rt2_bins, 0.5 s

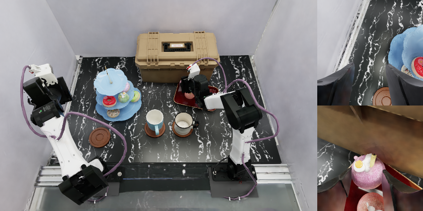R 485 -113 67, 88 35 -34, 37 -93 0, 45. L 277 443 286, 84 27 -48, 31 -95 1, 49. Camera -184 20 947, 51 2 -86, -1 -100 -3

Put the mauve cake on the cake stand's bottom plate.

0 128 128 128 128 128 128 148 128 128 128 128 128 128 114
